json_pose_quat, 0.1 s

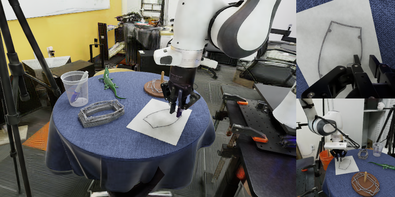R 400 70 48, 0 0 -100, -85 52 0, 23. Camera 413 556 378, 15 -84 -52, -98 -21 6
{"arm": {"position": [0.400, 0.070, 0.048], "rotation": [0.001, 0.490, -0.872, 0.001], "gripper": 0.023}}

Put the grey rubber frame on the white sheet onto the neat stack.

{"arm": {"position": [0.400, 0.070, 0.033], "rotation": [-0.002, 0.487, -0.874, -0.001]}}
